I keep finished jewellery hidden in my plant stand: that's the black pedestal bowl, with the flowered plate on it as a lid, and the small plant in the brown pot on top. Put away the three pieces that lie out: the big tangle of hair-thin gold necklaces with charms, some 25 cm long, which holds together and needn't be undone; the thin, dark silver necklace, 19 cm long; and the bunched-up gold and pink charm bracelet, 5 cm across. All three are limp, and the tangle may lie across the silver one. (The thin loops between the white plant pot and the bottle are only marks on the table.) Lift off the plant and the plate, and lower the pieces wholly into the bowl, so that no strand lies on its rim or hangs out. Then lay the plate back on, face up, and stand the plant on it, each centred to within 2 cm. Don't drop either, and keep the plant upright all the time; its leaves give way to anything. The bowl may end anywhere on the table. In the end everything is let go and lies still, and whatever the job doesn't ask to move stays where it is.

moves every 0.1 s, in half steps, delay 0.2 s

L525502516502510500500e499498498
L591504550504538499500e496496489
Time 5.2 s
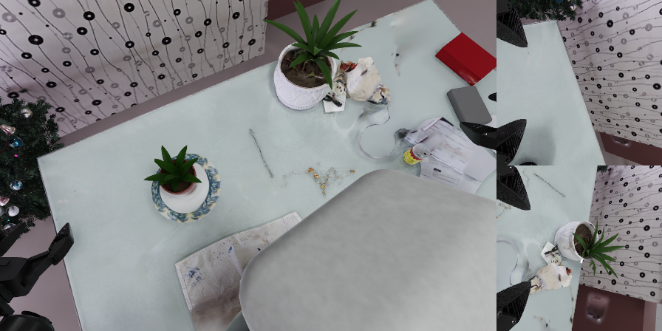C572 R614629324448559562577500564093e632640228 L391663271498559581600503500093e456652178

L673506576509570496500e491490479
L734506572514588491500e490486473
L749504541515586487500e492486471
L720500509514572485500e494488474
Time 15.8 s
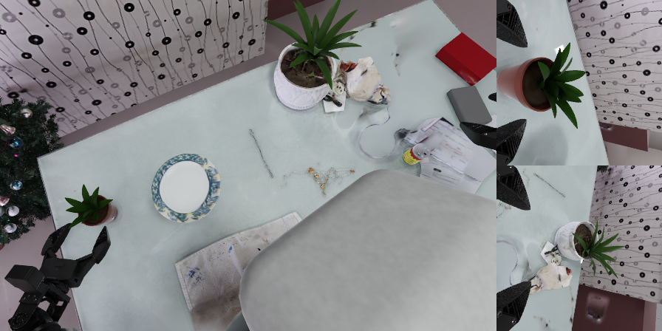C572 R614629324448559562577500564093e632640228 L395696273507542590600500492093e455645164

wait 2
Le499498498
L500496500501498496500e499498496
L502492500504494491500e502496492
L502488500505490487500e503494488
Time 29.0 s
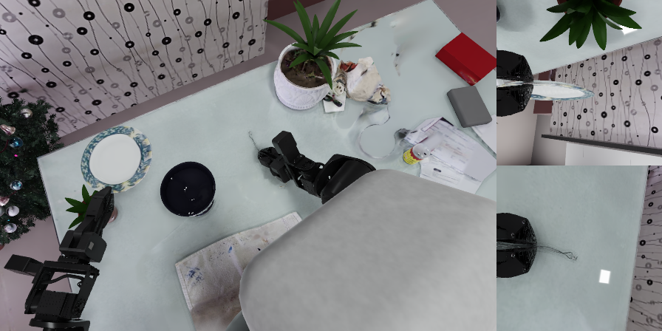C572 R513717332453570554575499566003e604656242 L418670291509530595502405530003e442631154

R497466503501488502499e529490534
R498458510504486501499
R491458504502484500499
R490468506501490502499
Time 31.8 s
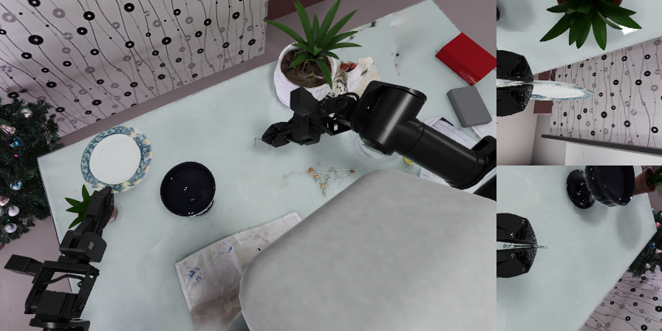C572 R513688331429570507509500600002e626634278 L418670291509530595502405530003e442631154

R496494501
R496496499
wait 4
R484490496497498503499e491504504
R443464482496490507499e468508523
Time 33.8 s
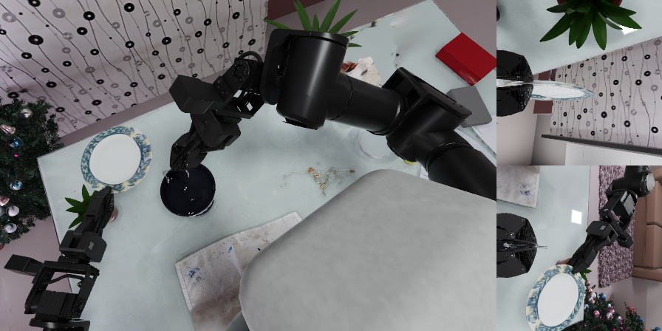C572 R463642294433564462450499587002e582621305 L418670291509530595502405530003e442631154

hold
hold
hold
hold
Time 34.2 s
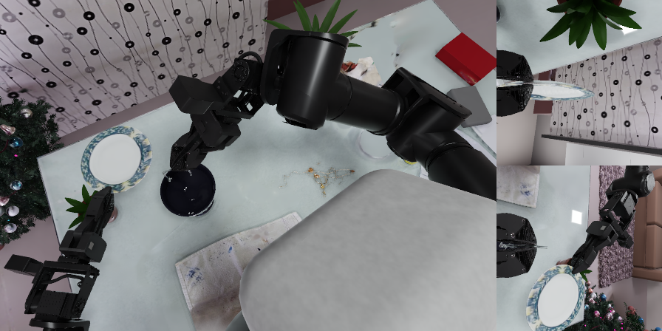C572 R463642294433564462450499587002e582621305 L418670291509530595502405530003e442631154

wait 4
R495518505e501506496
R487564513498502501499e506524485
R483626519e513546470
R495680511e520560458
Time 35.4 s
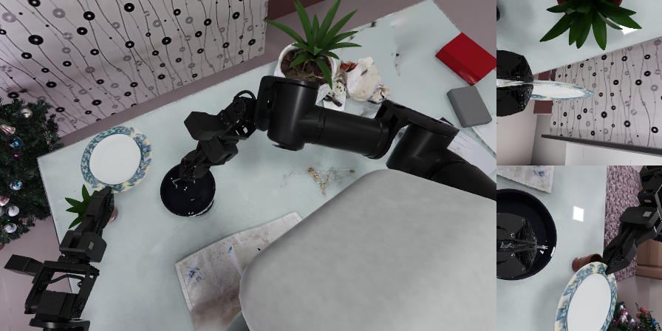C572 R461681296433564463451499587002e586632297 L418670291509530595502405530003e442631154

R502510499
hold
hold
hold
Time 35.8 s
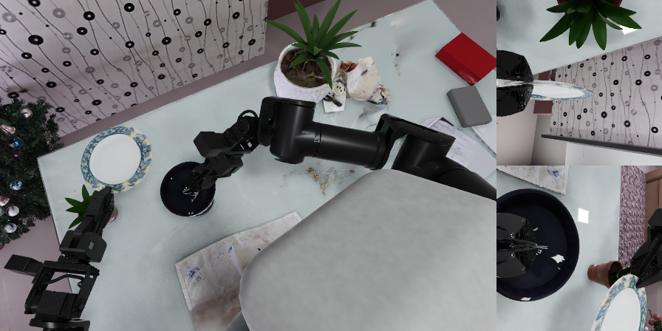C572 R463688294434565462451500587002e587635294 L418670291509530595502405530003e442631154

hold
hold
hold
hold
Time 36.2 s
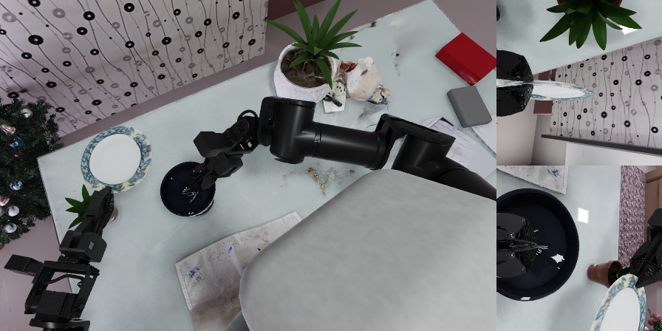C572 R463688294433564462451500587002e587635294 L418670291509530595502405530003e442631154

R500498500500498500535
R500498500500498500535
R500502500500500500528
R500502498500500500511
R500490498500500500508
R500476498500500500506
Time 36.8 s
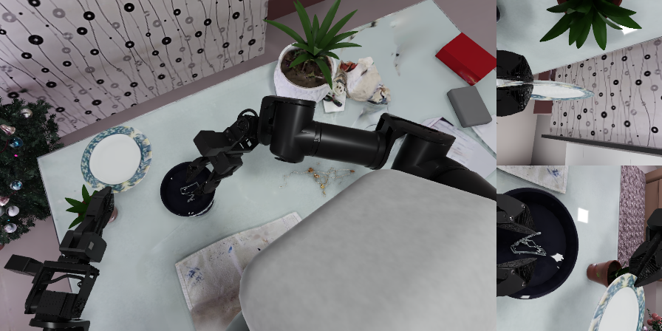C572 R463688294433564462450499587035e587635295 L418670291509530595502405530003e442631154

R498470500
R498470501500500502517
R500470500500500500516
R501468502500500500512
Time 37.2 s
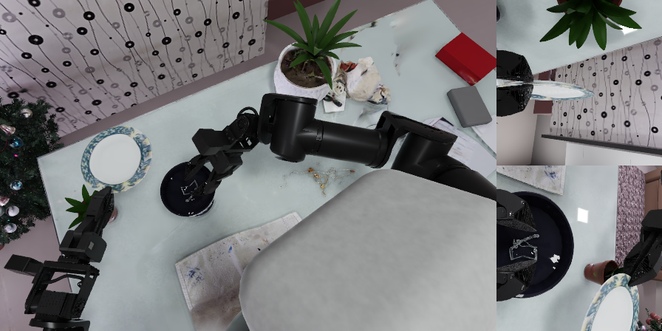C572 R463683293433564462450499587044e587634295 L418670291509530595502405530003e442631154

R498464500500498502505
R500478502
R500480502500500500515
R502478500500500500515
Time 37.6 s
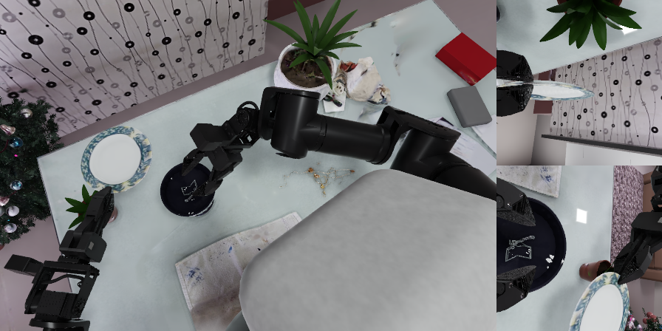C572 R463678294433564462450499587056e587633297 L418670291509530595502405530003e442631154

R500480500500500500512
R500492500500500500505
hold
hold
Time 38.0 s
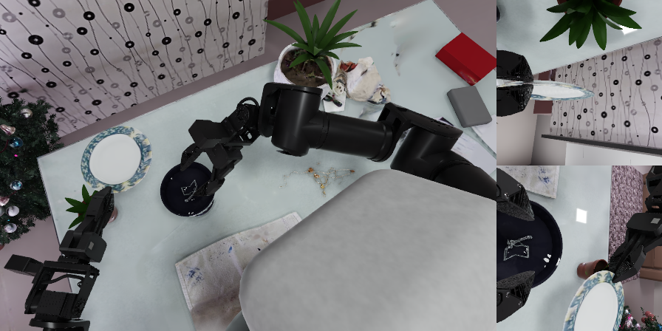C572 R463675294433565462450499587070e587632297 L418670291509530595502405530003e442631154

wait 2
R498496500498500501500e500502498
R498494501495504505500e505512489
R499492504494508509500e514526477
R504490509490512514500e521538462
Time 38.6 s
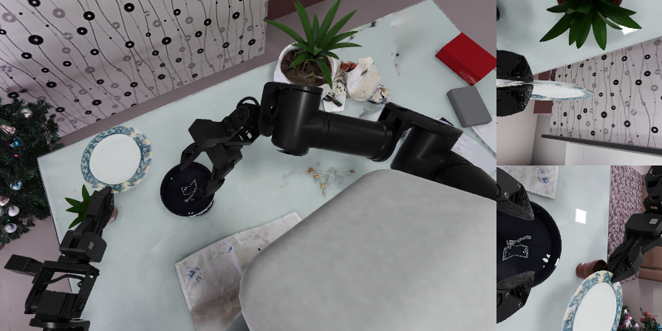C572 R463674294432563462451500587070e588634296 L418670291509530595502405530003e442631154

R510490519488516518500e529546447
R526500531486522517500e536552435
R540508540486526517500e543552422
R560522551488530516500e550550411
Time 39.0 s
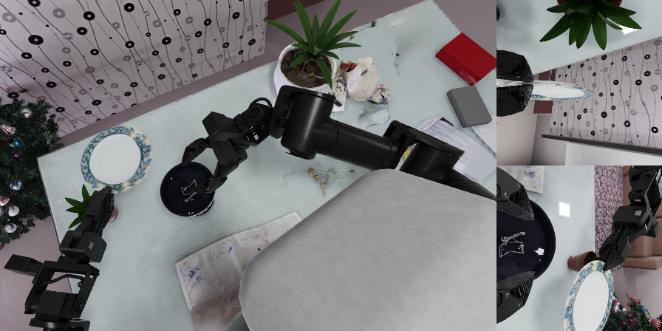C572 R464672298422552466460501592070e593641286 L418670291509530595502405530003e442631154

R582536561489534510500e556544402
R606552562490538506500e560536395
R629564562494538501500e564526388
R652580553493538494500e565514384
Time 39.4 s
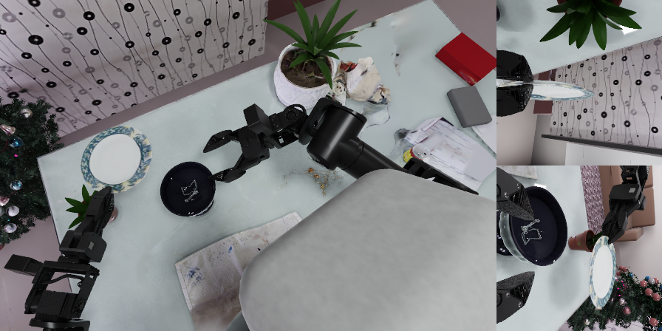C572 R479677309411542482482504598070e604649268 L418670291509530595502405530003e442631154

R669584542496538489500e567500384
R681588527498536483500e566488388
R686584514501530480500e560478395
R683576500502526476500e556470404
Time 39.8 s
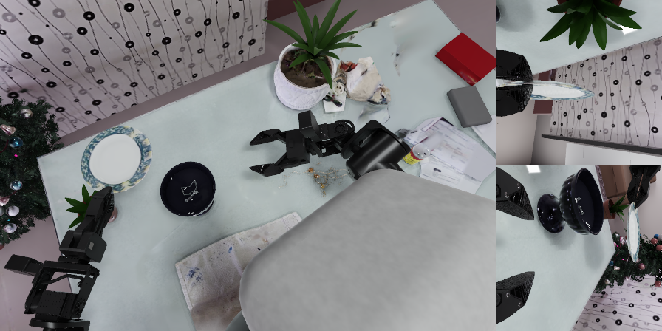C572 R511693319412548504508506599070e616650247 L418670291509530595502405530003e442631154

R673564490500522473500e549466415
R654548483502516476500e541464430
R627536483501512480500e534468444
R596526484500508484500e524474459
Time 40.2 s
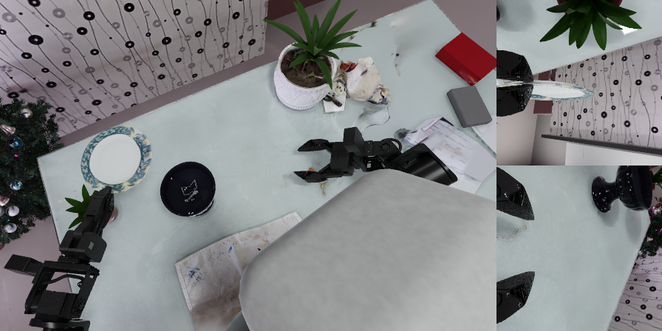C572 R544705318423561518524502597070e625645230 L418670291509530595502405530003e442631154

R556514489500504490500e514484477
R524506495e507492489
R507502498
hold
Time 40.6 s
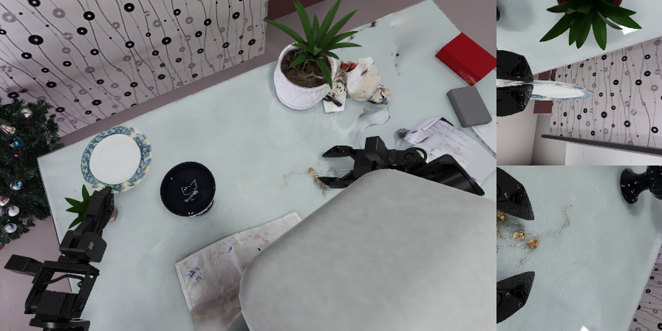C572 R557709316428567521528500596070e629642224 L418670291509530595502405530003e442631154

hold
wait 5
R493506502500504500486
R487514503500508500486
R475520500500510502471
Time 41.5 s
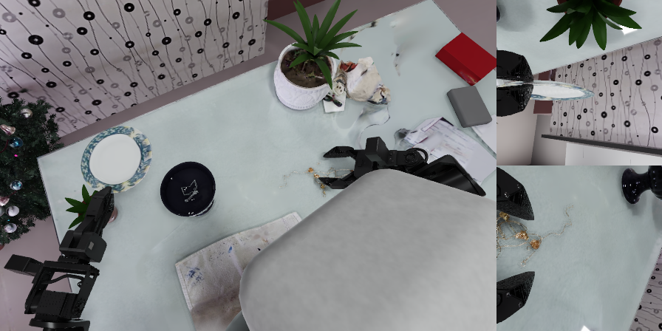C572 R558709317429567522529499596068e628642223 L418670291509530595502405530003e442631154

R473520500500510502478
R482516498498506501485
R486518499498504501488
R487524501500504500491
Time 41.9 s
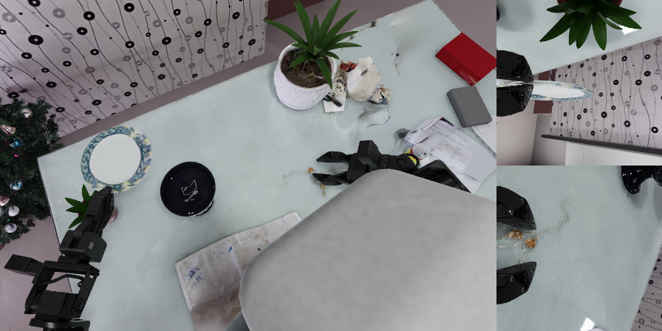C572 R554712317430567526534499594041e626643222 L418670291509530595502405530003e442631154

R486520499500502502494
R490514498
R496512501
R496512499
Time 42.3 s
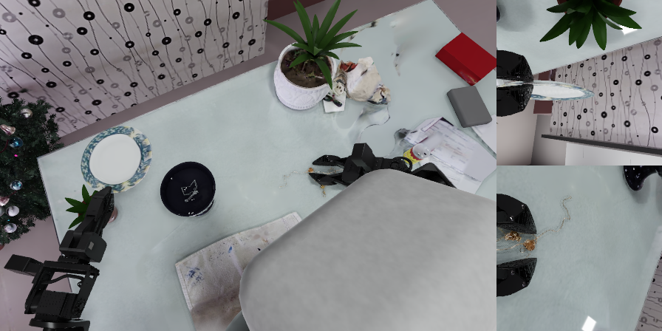C572 R553716317431567527536499593033e624645222 L418670291509530595502405530003e442631154

R496512499
R497510497498502500468
R499510496496502499468
R501510494496502499477
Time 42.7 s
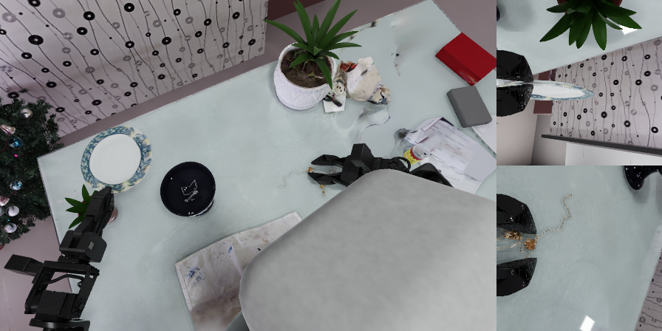C572 R552717318430566528536498593024e623645223 L418670291509530595502405530003e442631154

R502512492496500499483
R502512492496500499483
R502512492496500499483
R504500493
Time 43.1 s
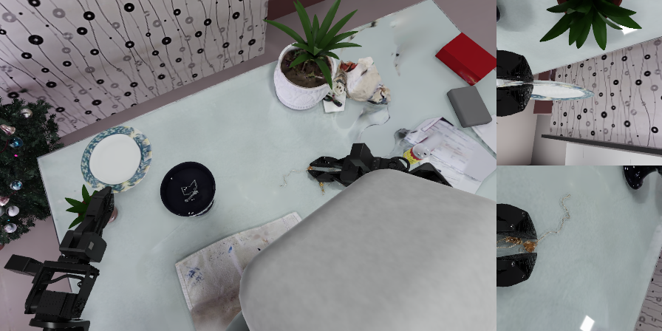C572 R551716318430566528536499593018e623645223 L418670291509530595502405530003e442631154

R504488493
R501476494
R498474501
R498474501
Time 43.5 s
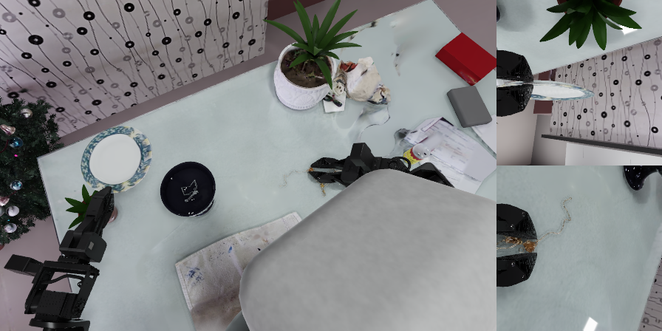C572 R552715317431567527536500593018e624645222 L418670291509530595502405530003e442631154

R500470500
R498464501
R498474501
R498486501
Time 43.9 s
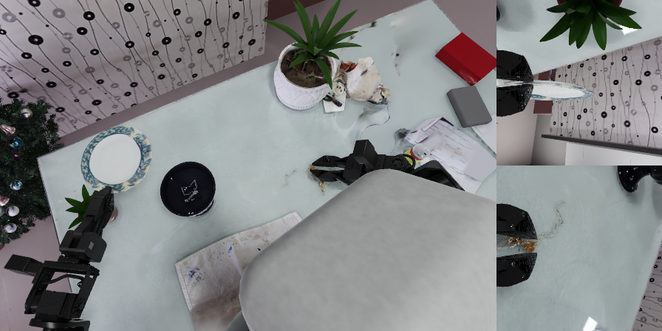C572 R552710317431567527536500593018e625644221 L418670291509530595502405530003e442631154

R498496500
R498496500
R498496500
R498496501
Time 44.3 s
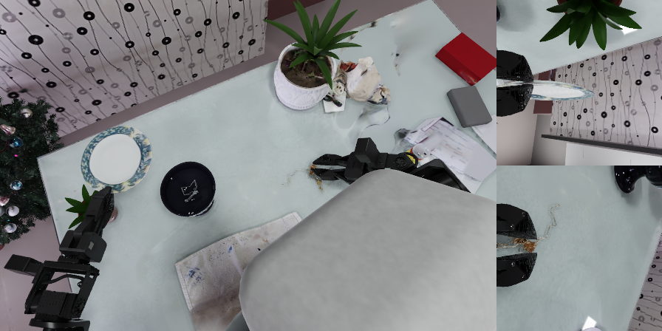C572 R552709317431567527536500593018e625644221 L418670291509530595502405530003e442631154

R498496501
hold
hold
hold
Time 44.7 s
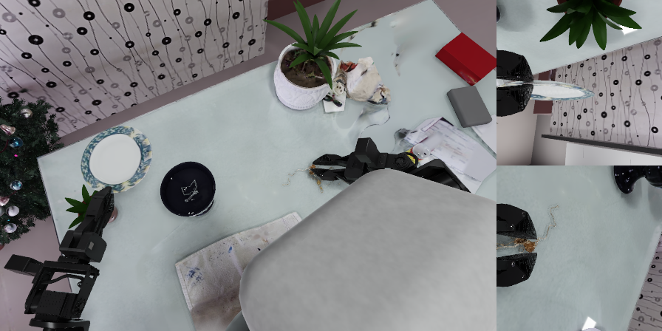C572 R552708317431567527536500593018e625644221 L418670291509530595502405530003e442631154

hold
hold
hold
R487484509501498504490e500502508
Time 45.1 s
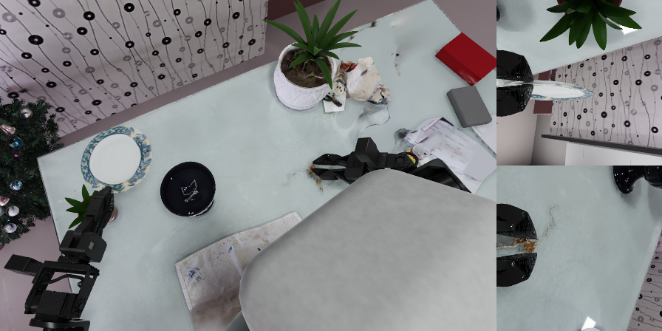C572 R552708317431567527536500593018e625644222 L418670291509530595502405530003e442631154

R458436529501492513490e503508538
R421372547502484525490e507512576
R392312548504472534490e509510607
R386280522504460534490e509500627
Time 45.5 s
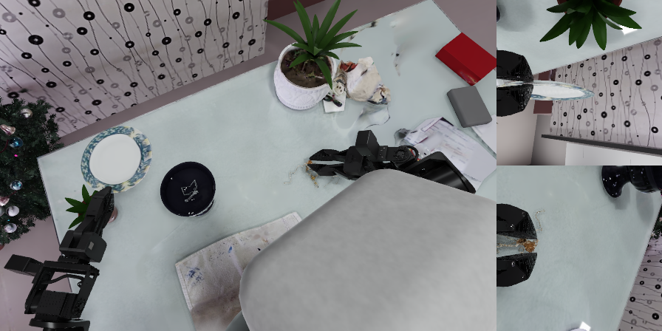C572 R544696321423560522530504595018e626644230 L418670291509530595502405530003e442631154

R397270486505452530490e509488634
R421284450505450522490e509474627
R448322432505452514490e509466609
R473370432504460507490e507468584
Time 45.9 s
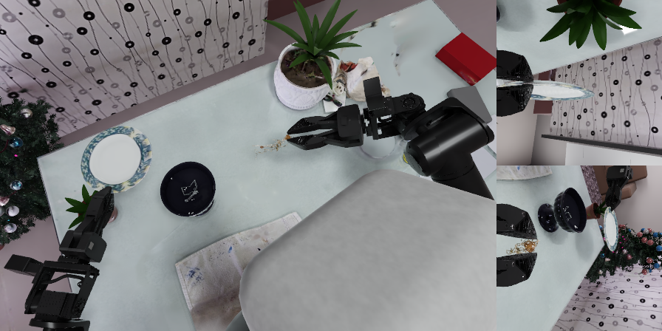C572 R523652318409541494497508600018e628643253 L418670291509530595502405530003e442631154

R488426454503476503490e504478550
R496472483502490500490e501490521
R499496496
hold
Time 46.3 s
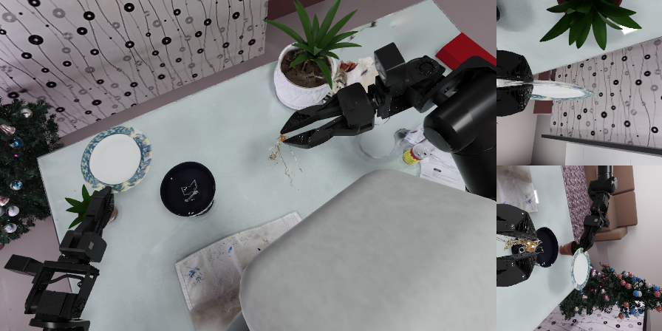C572 R520633308410538477478505597018e629638266 L418670291509530595502405530003e442631154

hold
hold
hold
hold
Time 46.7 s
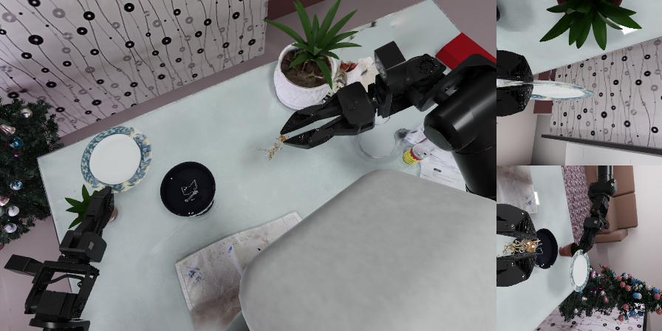C572 R520633308411538477477506597018e629638266 L418670291509530595502405530003e442631154

hold
hold
hold
hold
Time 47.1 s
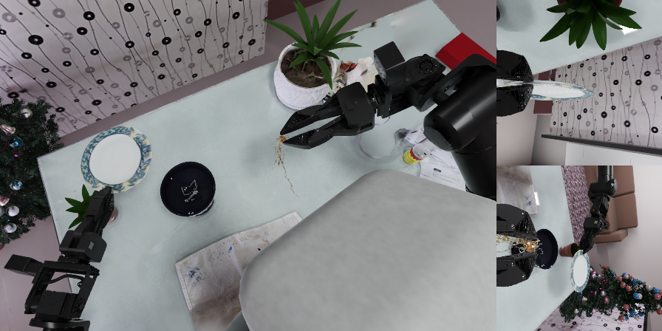C572 R520634308411538477477506597018e629638266 L418670291509530595502405530003e442631154

hold
hold
hold
hold
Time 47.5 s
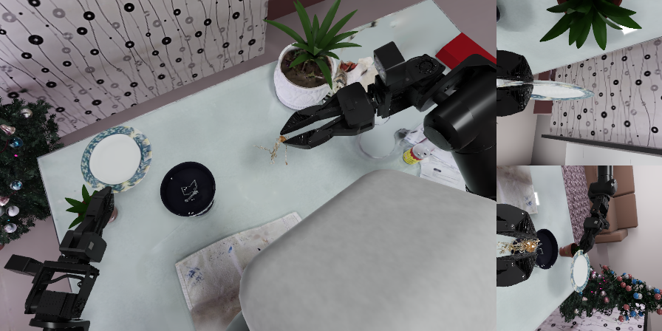C572 R520634308411538477477506597018e629638266 L418670291509530595502405530003e442631154

hold
hold
R493498502e497502503
R478494505500500502490e484506515
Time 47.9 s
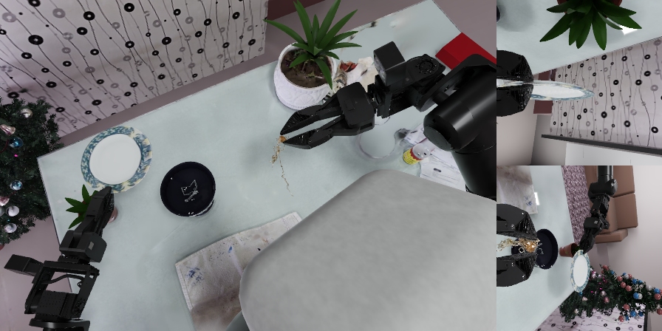C572 R520634308411538477477506597018e628638267 L418670291509530595502405530003e442631154

R456488504497496505490e466510531
R432482502494492507490e448512547
R410476499497490505490e431508564
R396470489499486504490e420498576
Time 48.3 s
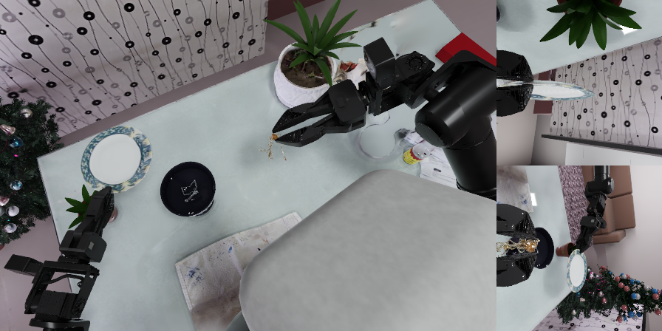C572 R512632309410536474476508597018e622639273 L418670291509530595502405530003e442631154

R384468476500482500490e410486583
R380472467503480495490e403472588
R381474457509476490490e399458589
R388482453512478484490e400444583
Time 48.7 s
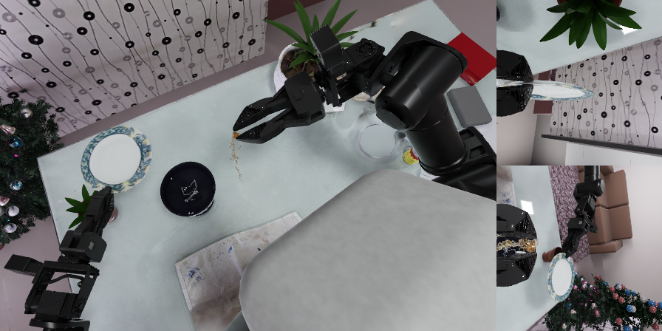C572 R490628306414537465466509594018e606637287 L418670291509530595502405530003e442631154

R402492454517480481490e406434574
R418500456520482478490e415428562
R434508466522486478490e424430550
R451510474521488482490e440438537
